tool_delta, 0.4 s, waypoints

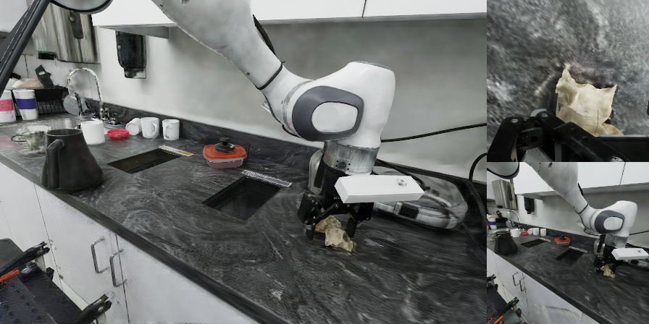R 208 325 430, -1 100 2, -99 0 -16, 88. Camera 348, 2 36 93, 100 -7 0

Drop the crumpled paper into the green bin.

R504493510500503499500
